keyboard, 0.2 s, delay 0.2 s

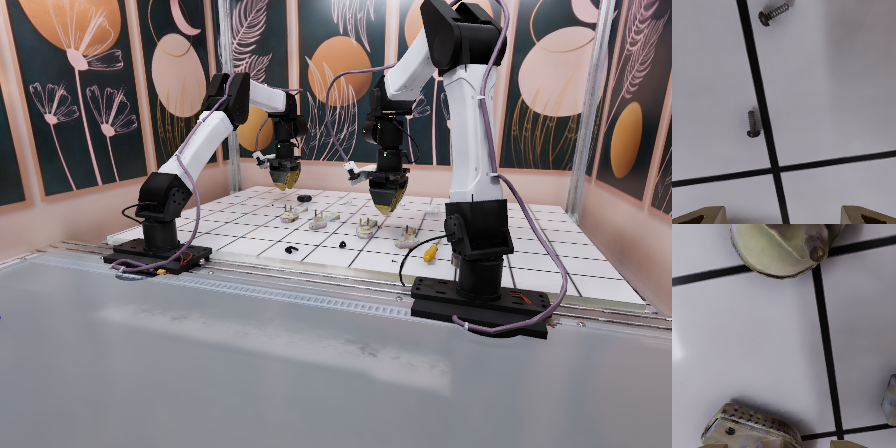R 118 216 869, 0 100 1, 47 -1 88, 28. L -153 227 1201, 1 100 2, 45 -2 89, 29. Camera 295, 0 28 96, 100 0 0

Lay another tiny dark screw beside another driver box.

R> d2 f4 s42 k1 q2 L> d1 r1 s3 k1
